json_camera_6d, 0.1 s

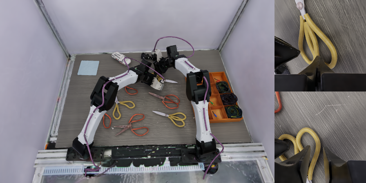R 128 -139 1148, -64 7 76, 53 -68 51, 22. L 96 -83 1129, 60 15 79, -41 90 14, 0. Camera 955, -3 -51 -86
{"right": {"position": [0.128, -0.139, 1.148], "rotation": [-0.555, -0.726, -0.405, 0.526, -0.684, 0.506], "gripper": 0.022}, "left": {"position": [0.096, -0.083, 1.129], "rotation": [0.690, 0.407, -0.598, -0.408, 0.902, 0.142], "gripper": 0.000}}

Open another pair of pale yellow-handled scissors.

{"right": {"position": [0.128, -0.133, 1.162], "rotation": [-0.554, -0.732, -0.395, 0.529, -0.677, 0.512], "gripper": 0.023}, "left": {"position": [0.095, -0.078, 1.136], "rotation": [0.695, 0.398, -0.599, -0.409, 0.904, 0.125], "gripper": 0.000}}
